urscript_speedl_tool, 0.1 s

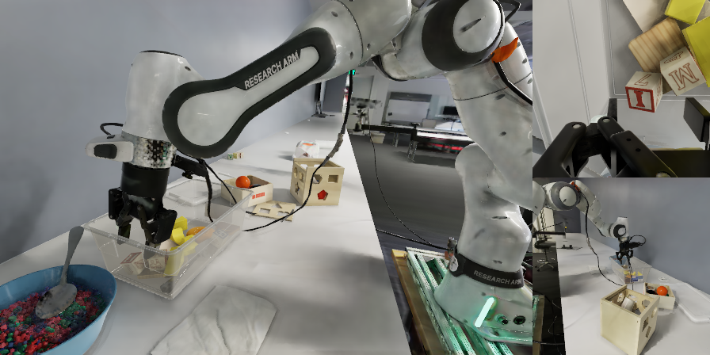R -225 288 428, -17 98 -5, 91 14 -40, 63. Camera 354, 2 30 95, 100 -8 0

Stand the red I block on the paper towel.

speedl(in_tool([0.010, 0.003, 0.048, -0.02, 0.02, 0.00]), a=5)
rq_move(70)
